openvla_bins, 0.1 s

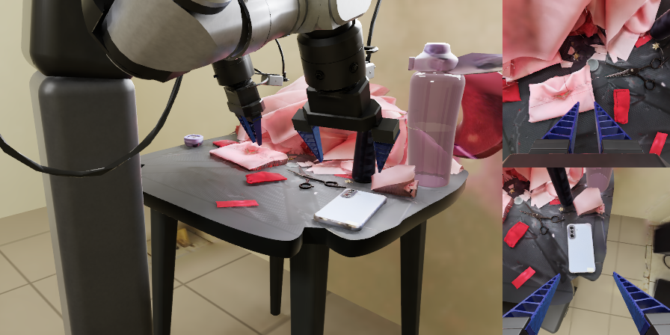R 164 -11 751, 28 71 64, 82 17 -54, 102. L 13 -66 1097, 34 84 42, 44 26 -86, 31. Camera 330, 0 -96 -29

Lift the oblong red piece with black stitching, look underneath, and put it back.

128 128 128 128 128 128 255 133 133 115 127 129 129 76
